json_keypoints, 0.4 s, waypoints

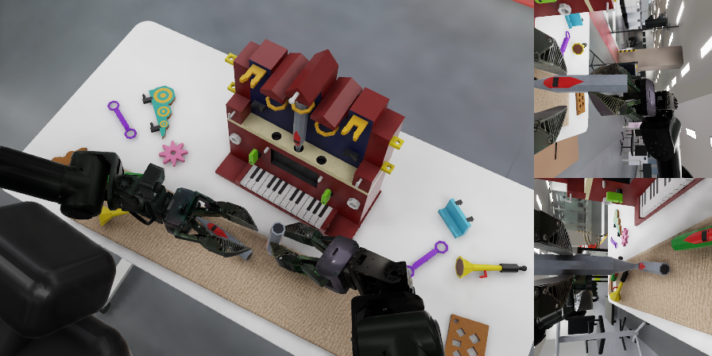R 392 -121 198, 7 91 -42, -100 7 -1, 24. L 377 -70 169, 16 -99 -4, -99 -16 -3, 38. Camera 5 -327 1204, 42 25 -87, 51 -86 0
{"right": {"points": [383.6, -230.0, 248.3, 413.6, -122.9, 198.3, 369.9, -119.7, 198.0]}, "left": {"points": [357.5, 48.1, 173.1, 348.0, -74.8, 167.7, 405.2, -65.7, 169.5]}}

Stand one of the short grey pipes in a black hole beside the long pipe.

{"right": {"points": [383.5, -230.0, 248.4, 408.2, -122.5, 198.3, 375.3, -120.1, 198.1]}, "left": {"points": [399.7, 52.6, 190.7, 364.2, -65.0, 177.0, 423.3, -68.0, 177.3]}}
